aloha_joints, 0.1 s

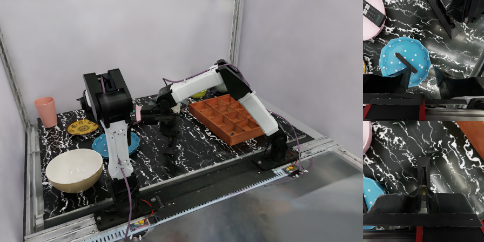R joints 62 130 104 -68 45 98, 283 27 52, 61 -38 -70, -55 -84 -3, 9. L joints 2 87 53 -38 42 63, 298 226 82, 25 -66 -71, -93 -37 2, 65. Camera -633 421 705, 78 -37 -51, -44 -90 0
[0.035, 1.518, 0.919, -0.662, 0.734, 1.099, 0.77, 1.087, 2.273, 1.816, -1.184, 0.789, 1.706, 0.11]

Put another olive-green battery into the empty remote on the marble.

[0.035, 1.518, 0.919, -0.662, 0.734, 1.099, 0.77, 1.092, 2.299, 1.814, -1.179, 0.780, 1.701, 0.00]
